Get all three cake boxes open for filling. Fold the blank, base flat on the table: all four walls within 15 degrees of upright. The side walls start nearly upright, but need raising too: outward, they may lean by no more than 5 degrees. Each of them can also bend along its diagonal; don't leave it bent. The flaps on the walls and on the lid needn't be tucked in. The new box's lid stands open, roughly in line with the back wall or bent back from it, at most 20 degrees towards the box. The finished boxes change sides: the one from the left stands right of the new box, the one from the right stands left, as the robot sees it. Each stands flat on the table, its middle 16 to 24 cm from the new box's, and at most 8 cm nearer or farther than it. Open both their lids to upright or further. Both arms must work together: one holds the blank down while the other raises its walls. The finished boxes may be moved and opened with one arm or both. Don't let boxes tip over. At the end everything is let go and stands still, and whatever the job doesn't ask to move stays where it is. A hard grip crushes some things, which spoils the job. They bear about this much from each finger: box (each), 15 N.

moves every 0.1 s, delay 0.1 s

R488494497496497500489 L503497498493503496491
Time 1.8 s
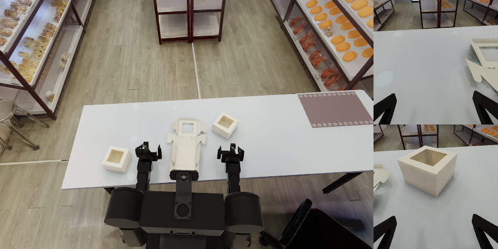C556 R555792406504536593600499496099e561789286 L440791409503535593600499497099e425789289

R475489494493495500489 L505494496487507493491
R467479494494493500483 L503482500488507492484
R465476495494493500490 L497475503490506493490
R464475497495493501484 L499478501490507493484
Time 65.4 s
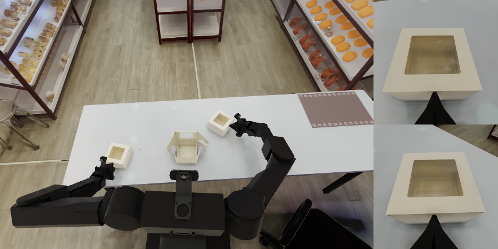C556 R560793444435557551562500579000e601725358 L388794380516556582598500481000e352706303

R495496502 L501493502
R496496502 L502493502
R496496501 L501494502
R495496502502500503500 L501494502
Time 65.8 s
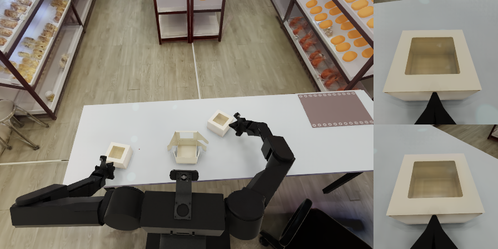C556 R559792445435557551562500579000e600725358 L388793381516555582598500481000e352706303

R495495502503499504500 L501493502
R496498501502499503500 L501493503
R497500500502500502500 L502493503
R499500500502500503500 L501494502
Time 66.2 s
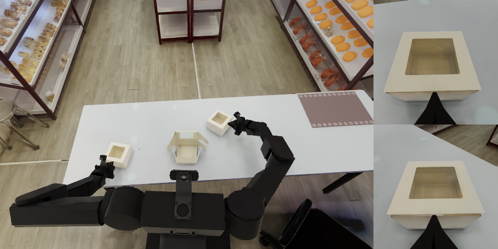C556 R557790446432551553561500579000e600725358 L389792381516555582598500481000e352705304

R499501499502500504500 L501496501
R499502500504500505500 L499497494
R499503500504500506500 L498497487
R498507498503500506500 L499507486
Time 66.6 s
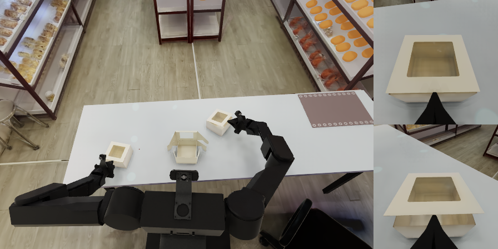C556 R556786448428542556561499579000e600725359 L388790382516553583598500482000e352704304

R498507498504500506500 L501518488496501501500
R500509497501500504500 L501522491497501500500
R502511496 L501524492
R502510496 L498520494
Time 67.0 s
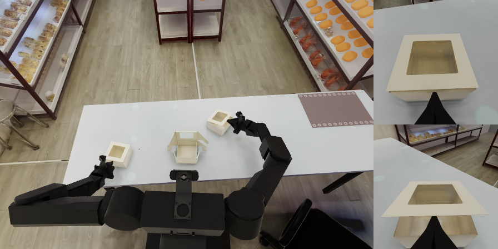C556 R554785449425533558561499579000e598727359 L388792381517553583598501480000e352704304

R502509496 L499514496
R501509495 L500508500
R502507496 L500505502
R501503498 L500504503
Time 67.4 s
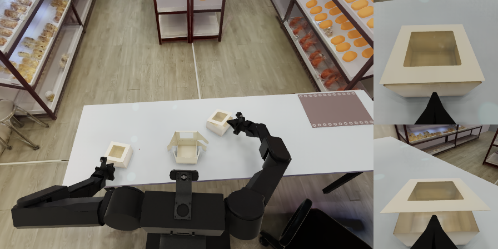C556 R555786448426534558561500579000e598727359 L388795380516555582598500480000e352708303

L500504502
L501502502
L501502501
L501501501
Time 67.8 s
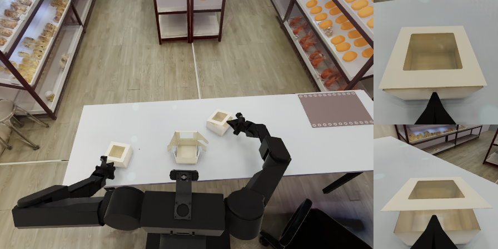C556 R555787448426534557561500579000e598728359 L388795382516555582598500480000e352708303

L501501501
L502500501
L501501500
L502502499
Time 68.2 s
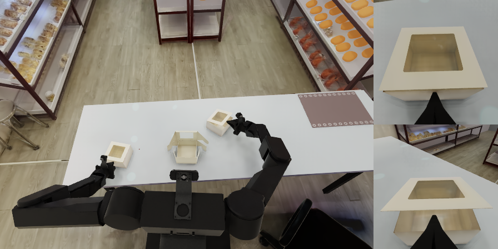C556 R555787448426534557561500579000e598728359 L388795382516556582598501480000e352708303

L501502499
L502502498
L502502499
L502502499
hold
L501501499
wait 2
R499501503 L500500500
R497501506 L501499501
R494495509503500504500 L501498502
R487486510506499508500 L501497503
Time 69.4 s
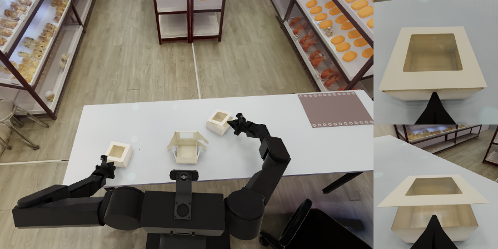C556 R556788448425533558561500579000e597728360 L388795382516556581598500480000e353708303

R484479511505499506500 L501497503
R484471513503500503500 L501496503
R479463517501500500500 L501496503
R473456519500499498500 L502496504
